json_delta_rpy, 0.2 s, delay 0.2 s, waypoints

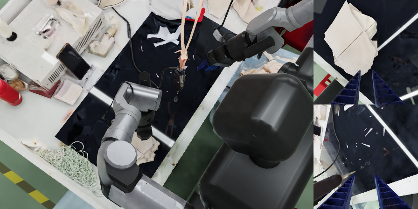R 274 -292 92, 50 37 -78, -54 -57 -61, 45. L 325 43 54, -10 21 -97, 69 -69 -22, 26. Camera 157 207 1226, 16 -23 -96, -83 -56 0

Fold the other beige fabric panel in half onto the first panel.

{"right": {"position": {"x": -0.1, "y": 0.5, "z": -0.1}, "grip": 0.44}, "left": {"position": {"x": -0.2, "y": 0.1, "z": 7.2}, "rotation": {"roll": -0.1, "pitch": 0.2, "yaw": -0.2}, "grip": 0.29}}
